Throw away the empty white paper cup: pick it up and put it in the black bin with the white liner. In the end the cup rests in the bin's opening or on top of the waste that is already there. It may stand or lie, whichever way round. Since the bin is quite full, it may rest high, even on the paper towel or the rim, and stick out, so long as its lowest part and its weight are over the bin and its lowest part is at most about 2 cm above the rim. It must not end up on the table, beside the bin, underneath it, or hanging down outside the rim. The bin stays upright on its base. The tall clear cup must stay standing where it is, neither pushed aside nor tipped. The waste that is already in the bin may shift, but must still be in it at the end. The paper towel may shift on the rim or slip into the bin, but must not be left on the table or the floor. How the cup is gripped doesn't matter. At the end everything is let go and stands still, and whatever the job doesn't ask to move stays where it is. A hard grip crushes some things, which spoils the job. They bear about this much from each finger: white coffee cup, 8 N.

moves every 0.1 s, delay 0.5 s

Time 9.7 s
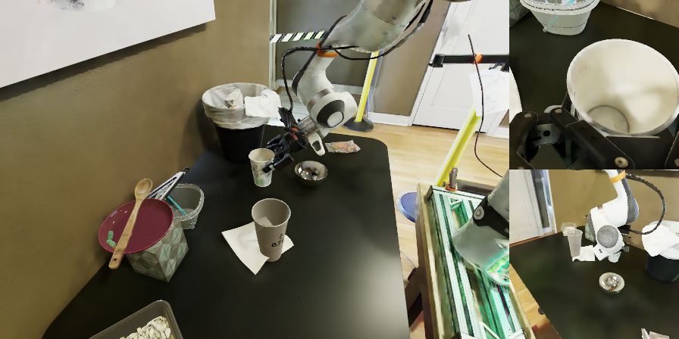C537 R501632431419558489487501599081e590498384

hold
hold
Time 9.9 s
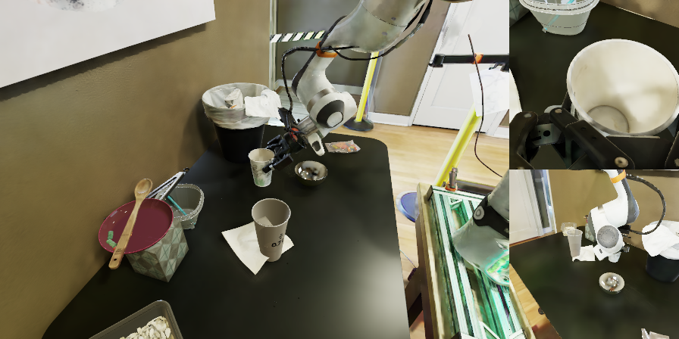C537 R500633431419558490487500599081e590498384

R500484500500501500500
R500469500
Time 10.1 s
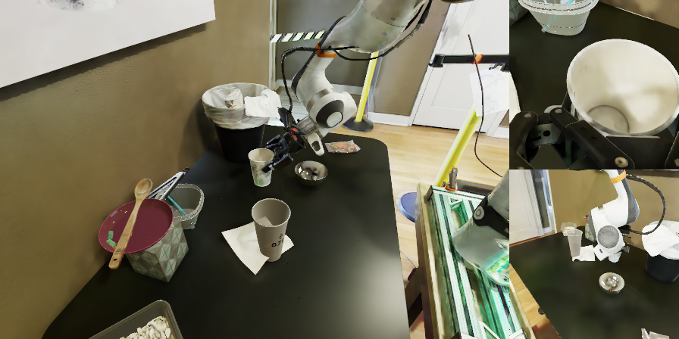C537 R500633432419558490487500599081e590498384

R501444499500503499500
R502424499499505498500
R506408496499507497500
R509401491499507496500
R511401488499507496500
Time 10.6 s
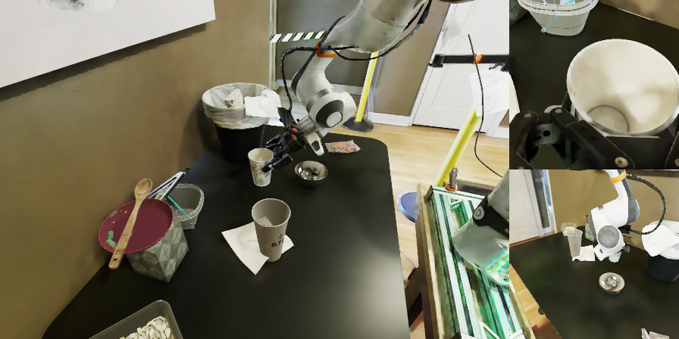C537 R500631432419558490487500599081e590497384

R512403487498507496500
R509408493498508496500
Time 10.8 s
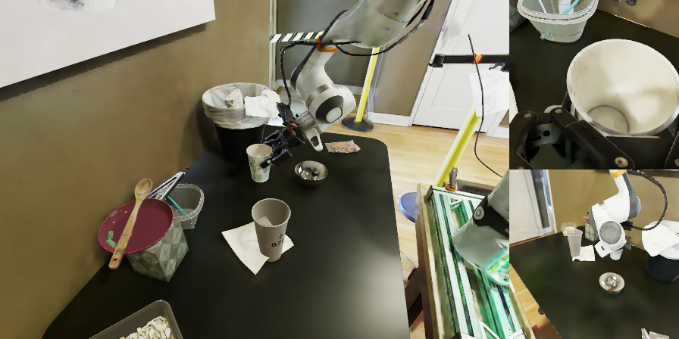C537 R498624434419557491488499599081e593494381

R505412499498509496500
R496421514498509495500
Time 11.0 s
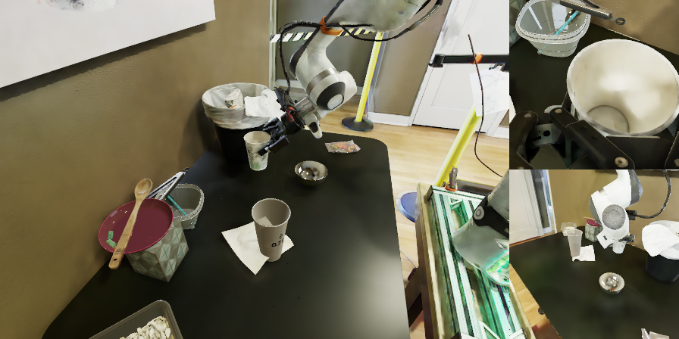C537 R497610436419558493490499600081e598488376

R487428526498509496500
R474445544498510496500
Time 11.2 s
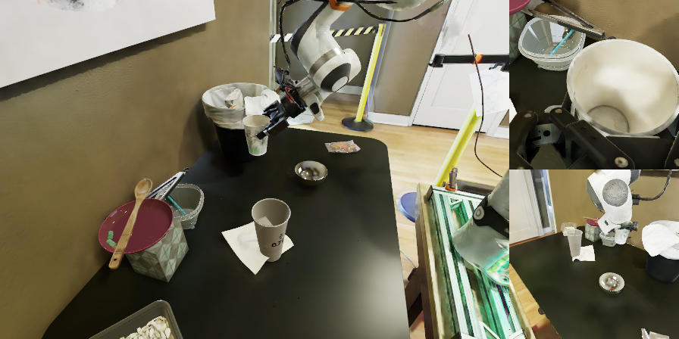C537 R497595436420559495493499600081e605482370

R465460559498510497500
R458480571497510497500
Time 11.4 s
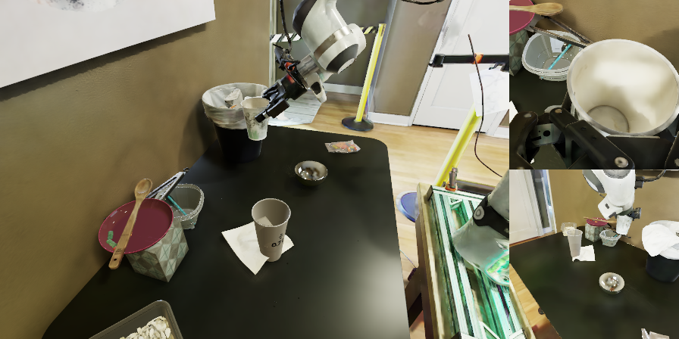C537 R497581437420560497495498600081e611478365

R451496578497509497500
R447509581497507497500
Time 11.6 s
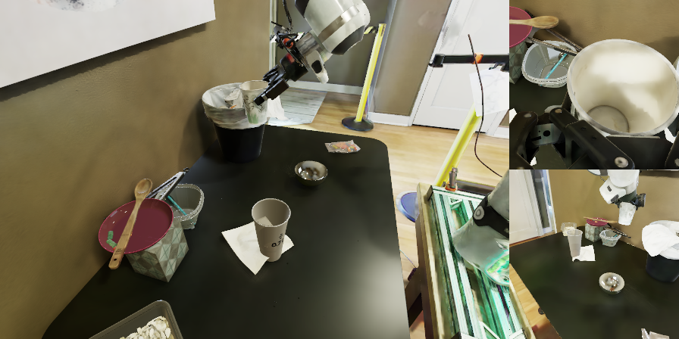C537 R496569439422562499498498600081e614477362

R444516581497506497500
R449527572497505498500
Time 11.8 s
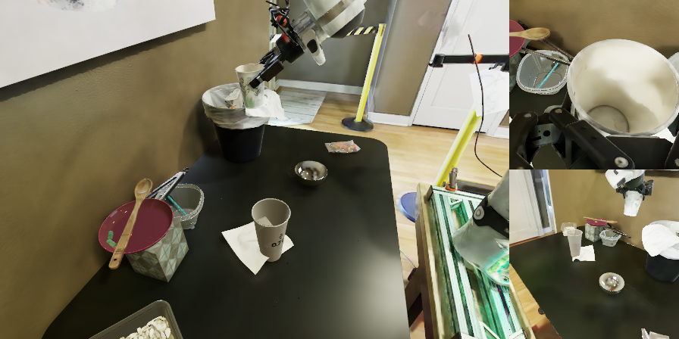C537 R492560446423563503502498600081e613477363

R454535561497505499500
R464545544497503500500
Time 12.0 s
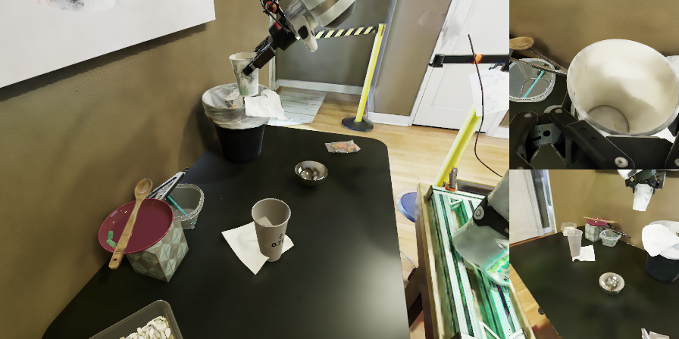C537 R487557456424565507507498600081e608480368

R472550530
R479552517
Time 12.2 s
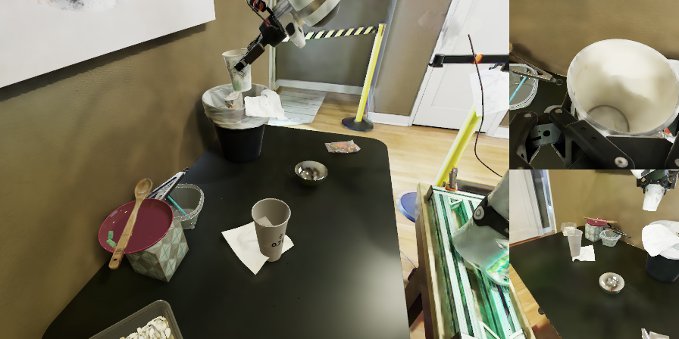C537 R481559467425566509510498600081e601486374

R483551508
R486542504499500503500
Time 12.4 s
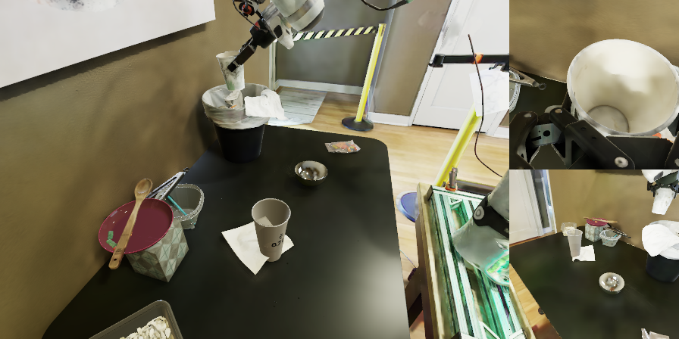C537 R476564477426567510512498599081e594493381

R487534502500501504500
R488517502501501504500
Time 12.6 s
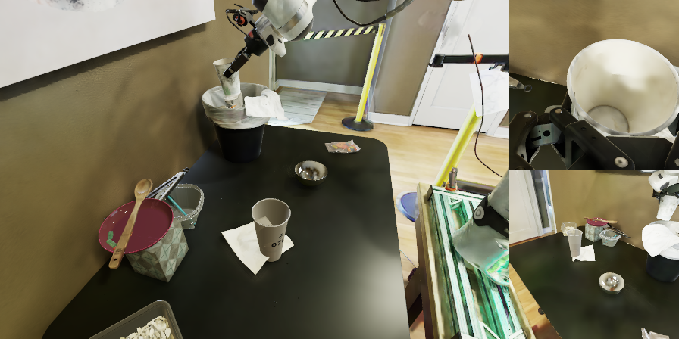C537 R473573483428568511513498599081e589500386

R489503501501501504500
R490494501501501504500
